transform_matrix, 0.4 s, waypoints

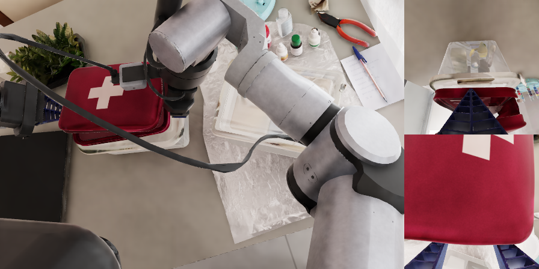R 415 79 149, -6 51 -86, 99 15 2, 63. L 382 312 149, 6 -51 -86, 99 11 0, 0. Camera 150 -203 867, 24 27 -93, 6 -96 -27
right matrix: -0.142 0.988 -0.057 0.415 0.848 0.151 0.509 0.079 0.511 0.024 -0.859 0.149; gripper: 0.063
left matrix: -0.092 0.994 0.057 0.382 0.855 0.108 -0.507 0.312 -0.510 0.002 -0.860 0.149; gripper: 0.000

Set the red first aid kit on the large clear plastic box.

right matrix: -0.126 0.991 -0.052 0.414 0.836 0.135 0.532 0.076 0.534 0.024 -0.845 0.148; gripper: 0.062
left matrix: -0.086 0.994 0.068 0.383 0.847 0.109 -0.521 0.315 -0.525 0.013 -0.851 0.148
